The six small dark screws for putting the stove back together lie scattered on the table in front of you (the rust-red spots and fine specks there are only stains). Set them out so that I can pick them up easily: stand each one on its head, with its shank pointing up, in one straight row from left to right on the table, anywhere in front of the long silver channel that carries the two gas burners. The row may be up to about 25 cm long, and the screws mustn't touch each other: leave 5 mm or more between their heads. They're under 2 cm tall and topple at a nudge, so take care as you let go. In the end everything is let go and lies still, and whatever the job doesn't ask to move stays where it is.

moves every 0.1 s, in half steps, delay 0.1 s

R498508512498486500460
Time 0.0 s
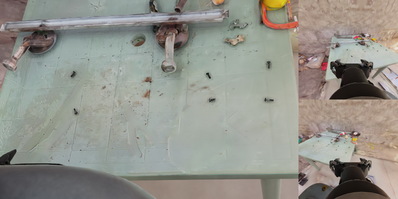C556 R533665332480562576597502523103e528618186 L374664344525556579595501469104e379632200

R494514521495474497460
R494532548493464494460
R486548569493458496460e652500605
R485558581493460496460e650494625
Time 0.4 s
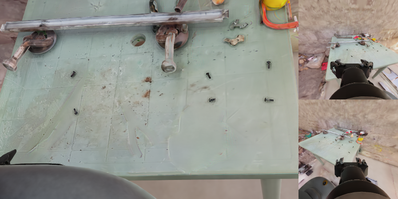C556 R530669339466565568590501543058e545618196 L374664344525556579595501469104e379632200

R486564579493462494468
R482564578493464494483
R486564579493466493494
R484564578495466493500
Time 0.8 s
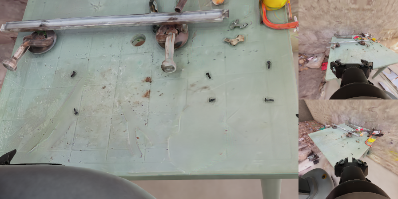C556 R524681354451569554574501567021e568619223 L374664344525556579595501469104e379632200

R484566578495466493500
R483568574495466493500
R481566572495468493500
R481558553497474495500
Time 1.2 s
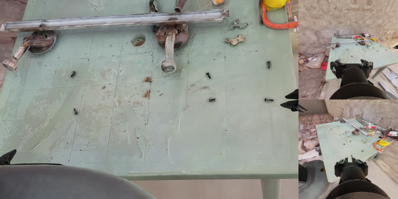C556 R519695368443573537554500584020e573624249 L374664344525556579595501469104e379632200

R484546536498480498500
R497526516498490498500
R501508506
hold
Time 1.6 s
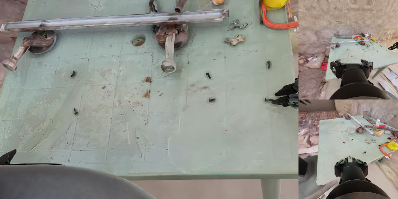C556 R516702374440574529544500590020e570629262 L374664344525556579595501469104e379632200

hold
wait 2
R498506502
R495508503
R493506505
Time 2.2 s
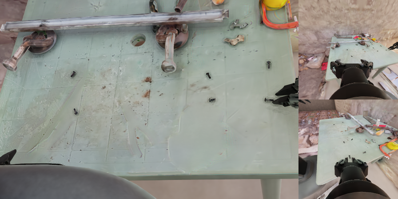C556 R516702374440575529544500590020e570629263 L374664344525556579595501469104e379632200

R493506505
R493508507500502500500
R493508505
R491508504
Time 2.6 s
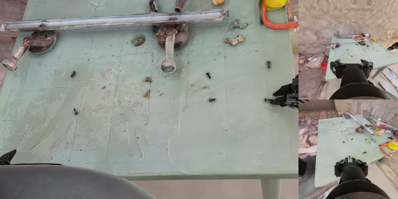C556 R515704375440575529544500590020e569631263 L374664344525556579595501469104e379632200

R491508504
R491506502
R497506504
R499506504
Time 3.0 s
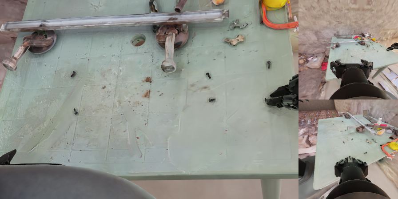C556 R513705375440575529544500590020e568631264 L374664344525556579595501469104e379632200

R498506502
R496506501
R498506502
R498508502
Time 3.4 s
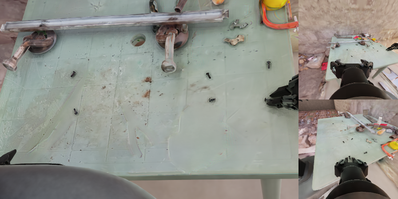C556 R513706375441575530545500590020e568632264 L374664344525556579595501469104e379632200

R500500500
R500500500
hold
hold
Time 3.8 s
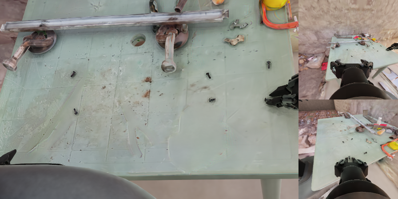C556 R513706376440575530545500590020e567632265 L374664344525556579595501469104e379632200

R500502500500500500495
R500502500500500500495
R500502500500500500492
R500502500500500500493
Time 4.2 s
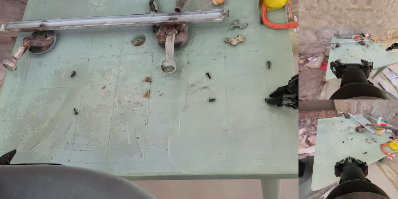C556 R513706376440575530545500590015e567632265 L374664344525556579595501469104e379632200

R498502500500500500494
R498502500500500500495
R498500500500500500495
R500500500500500500495
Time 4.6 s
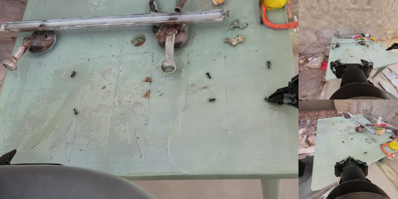C556 R513706376441575530545500590007e567632265 L374664344525556579595501469104e379632200

R500500500500500500495
R500500500500500500495
R496488499511490494495 L505516536498508502460
R494476499523482488506 L510532571495518503460
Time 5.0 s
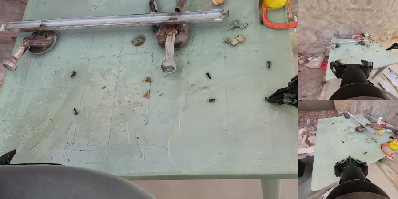C556 R513706376441575530543498590006e568632264 L374664345526557578595501468099e377633202

R483466494532474482500 L510542592495518503460e384536597
R471462492539468477500 L509548596496514501460e400528600
R455462491542464474500 L513552595496512501460
R446468487543464472500 L511554596496512501469
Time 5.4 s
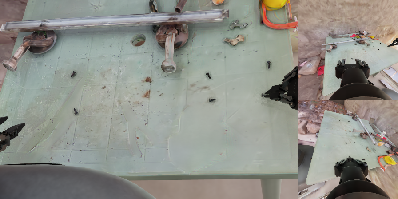C556 R511701375446575538524470593006e571628260 L377672363533559574590502457044e358640220

R436472485543462472500 L511554596496512501484
R434476482541462472500 L511554596496510501495
R430480483539462469500 L514556593496510501500e456506605
R430482483539462467500 L514558593498512502500e460500606
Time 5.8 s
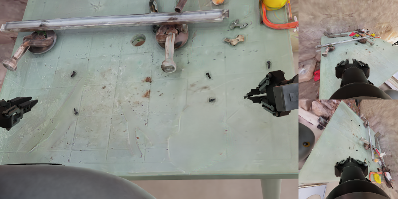C556 R500697373452574547490442581006e573626257 L380682383539561569586502450021e349645242

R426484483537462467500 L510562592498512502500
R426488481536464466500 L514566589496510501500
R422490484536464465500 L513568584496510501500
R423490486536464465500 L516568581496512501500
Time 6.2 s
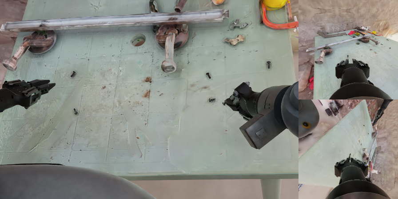C556 R489697370459572555454431556006e572626257 L384693401544562565582502442021e345646263

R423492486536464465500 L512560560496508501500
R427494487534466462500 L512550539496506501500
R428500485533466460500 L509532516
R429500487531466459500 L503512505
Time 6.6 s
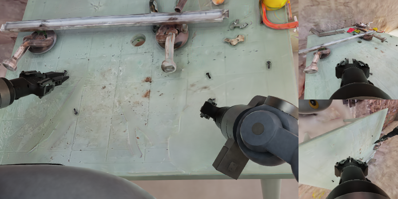C556 R476698368464568564424439522006e569631261 L387703412547564561578502437021e347647277

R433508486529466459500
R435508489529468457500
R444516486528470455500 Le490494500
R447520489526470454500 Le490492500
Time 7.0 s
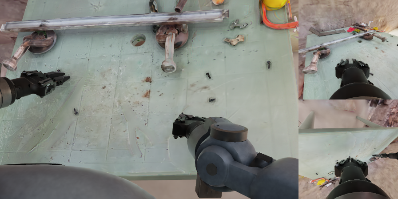C556 R464700366470563571406466491006e563637267 L387704412548564561578502437021e348647278

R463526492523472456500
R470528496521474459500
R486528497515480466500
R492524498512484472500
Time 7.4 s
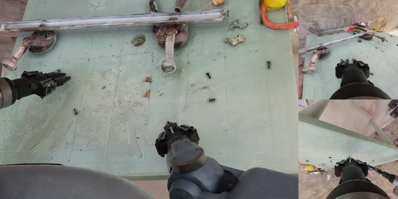C556 R458704365474560576405498469006e557641273 L387704412547564560578502437021e347646278

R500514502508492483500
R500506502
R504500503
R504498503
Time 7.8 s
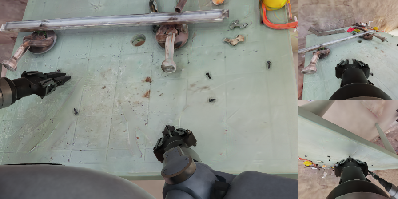C556 R457707365476559577407509464006e556641275 L387704412548564561578502437021e346646278

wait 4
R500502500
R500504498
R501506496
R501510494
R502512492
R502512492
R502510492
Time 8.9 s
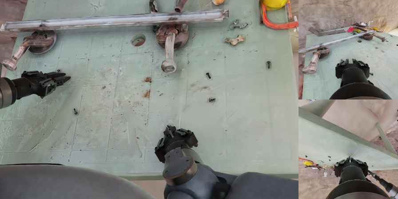C556 R458707365476558578407509464006e556641275 L387704412547564561578502437021e346646278

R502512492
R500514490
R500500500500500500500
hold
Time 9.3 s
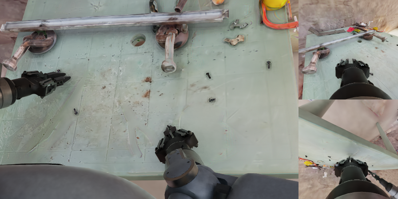C556 R458707365476558578407509465006e556641275 L387704412547564561578502437021e346646278

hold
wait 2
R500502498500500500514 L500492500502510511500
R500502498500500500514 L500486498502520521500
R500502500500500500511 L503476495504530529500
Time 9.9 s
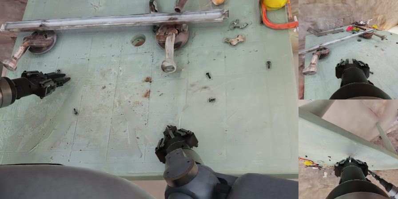C556 R458708365476558578407509465012e556641275 L386704412547566558575506434021e344644279

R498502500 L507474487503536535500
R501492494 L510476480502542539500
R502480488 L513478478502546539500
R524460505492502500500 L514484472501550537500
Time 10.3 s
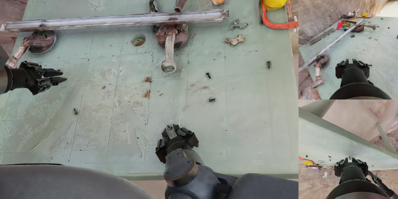C556 R459707365476558578407510465019e557641275 L386700408542577547550524417021e337635286

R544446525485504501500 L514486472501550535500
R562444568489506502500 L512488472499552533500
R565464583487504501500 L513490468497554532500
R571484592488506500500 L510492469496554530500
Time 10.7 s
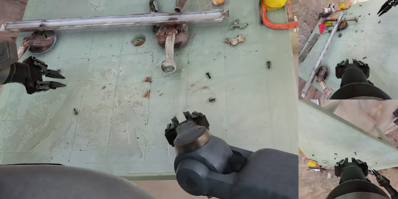C556 R467700370477566572406505466019e561636277 L387699402536588532509531405021e332627294

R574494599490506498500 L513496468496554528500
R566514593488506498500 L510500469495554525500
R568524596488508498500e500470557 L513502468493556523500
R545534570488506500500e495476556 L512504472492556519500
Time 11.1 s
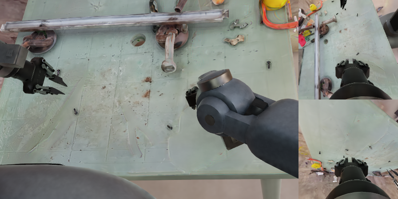C556 R480701387480573565405502468019e563631284 L389698395527595516465525410021e333622302

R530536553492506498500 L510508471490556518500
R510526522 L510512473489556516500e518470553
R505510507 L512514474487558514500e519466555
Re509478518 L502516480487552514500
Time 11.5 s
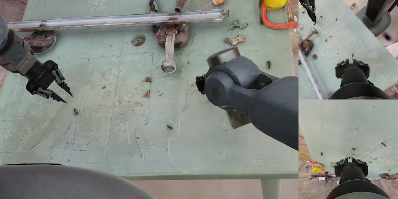C556 R485706396482576562404501471019e562629291 L391700389518598499428513431021e337618311

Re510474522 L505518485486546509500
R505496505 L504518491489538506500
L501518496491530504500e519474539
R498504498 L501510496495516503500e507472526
